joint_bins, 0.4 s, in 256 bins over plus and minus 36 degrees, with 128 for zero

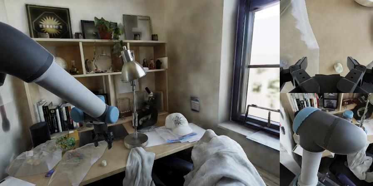R joints -190 -67 109 -132 -90 -3, 574 38 74, 0 0 -100, -11 -99 0, 85. Camera -58 -381 518, 95 26 -19, 26 -96 -6

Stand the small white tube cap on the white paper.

117 114 152 118 128 148 255
